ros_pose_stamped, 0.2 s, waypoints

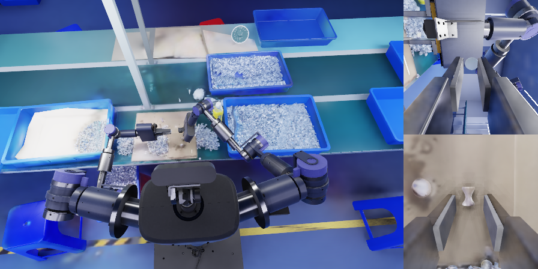R 493 46 18, 1 30 -95, 100 -1 0, 28. L 460 128 159, -1 -100 0, 0 0 100, 14. Camera -189 -37 1286, 48 -2 -88, -6 -100 -1
right_pose: {position: {x: 0.4930, y: 0.0461, z: 0.0176}, orientation: {x: -0.702, y: -0.696, z: -0.108, w: 0.105}}
right_gripper: {position: 0.0285}
left_pose: {position: {x: 0.4598, y: 0.1284, z: 0.1590}, orientation: {x: 0.708, y: -0.003, z: -0.003, w: 0.707}}
left_gripper: {position: 0.0145}

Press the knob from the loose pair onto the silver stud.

right_pose: {position: {x: 0.4929, y: 0.0460, z: 0.0173}, orientation: {x: -0.702, y: -0.696, z: -0.108, w: 0.105}}
right_gripper: {position: 0.0226}
left_gripper: {position: 0.0095}
